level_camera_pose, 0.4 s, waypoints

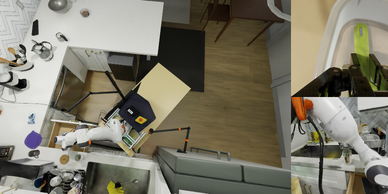R -856 1966 6, 34 94 4, 12 0 -99, 19. Camera 1781, 0 96 28, 100 0 0
R286991251534594504512500401019

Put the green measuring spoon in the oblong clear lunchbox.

R286991251534594504512500401034
